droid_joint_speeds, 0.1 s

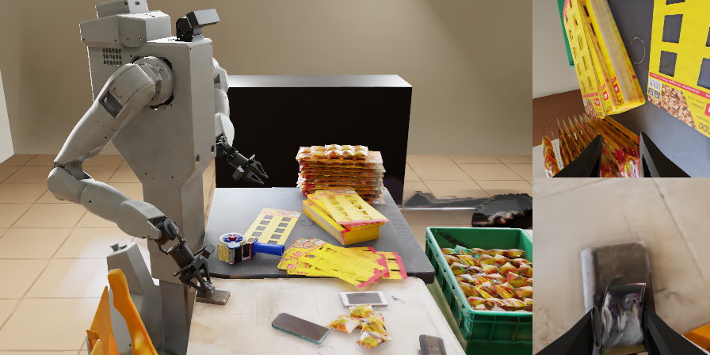R joints 44 -4 -15 122 0 -40 16, 281 -338 27, 62 1 -78, 2 -100 0, 38. L joints -59 70 -15 -138 -27 51 -21, 249 289 158, 84 2 -53, -53 -2 -85, 29. Camera 943 -1667 922, -31 89 -34, 94 33 0

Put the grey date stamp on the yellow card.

[0.12, 0.03, -0.07, 0.38, -0.04, -0.18, 0.08, 0.64, -0.02, 0.00, 0.00, 0.02, -0.03, -0.03, -0.05, 0.66]
